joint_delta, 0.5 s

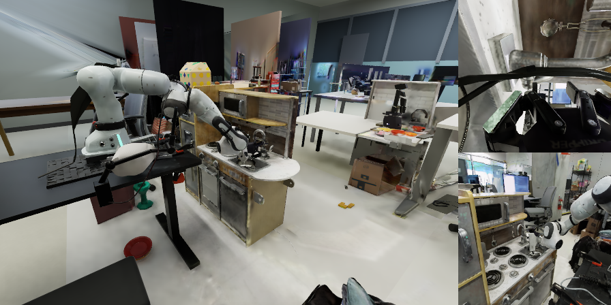R joints -34 95 30 -48 151 144 -102, 843 -235 88, 97 -18 -15, 15 -1 99, 55. Camera -111 -1161 590, 53 76 -38, 82 -58 0

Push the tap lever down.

R496504502494501478496499
